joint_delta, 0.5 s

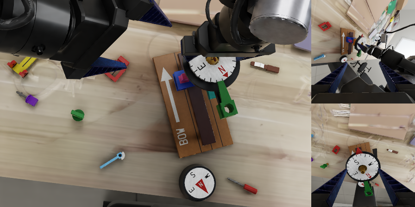R joints -92 -24 74 -82 -85 82 -20, 348 48 170, 4 6 -100, 15 -99 -6, 97. L joints -6 67 16 -120 112 80 29, 306 194 315, 19 -72 -67, 47 -53 70, 103. Camera 126 220 847, 17 -10 -98, 9 -99 12

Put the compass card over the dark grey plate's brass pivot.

R503490503468503500521459 L500500500500500500500501
